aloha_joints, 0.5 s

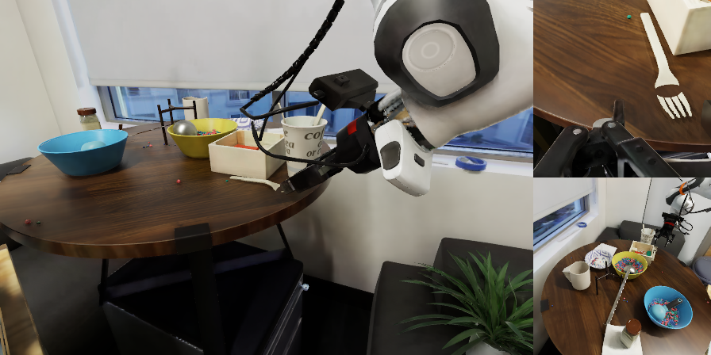R joints -28 38 -13 -89 40 82 30, 508 -208 34, -10 78 -62, 99 13 0, 63. Camera 161 -481 246, 64 64 -42, 70 -71 -2
[-0.484, 0.667, -0.235, -1.556, 0.699, 1.432, 0.518, 0.71]

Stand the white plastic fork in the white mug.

[-0.448, 0.658, -0.228, -1.631, 0.718, 1.497, 0.503, 0.72]
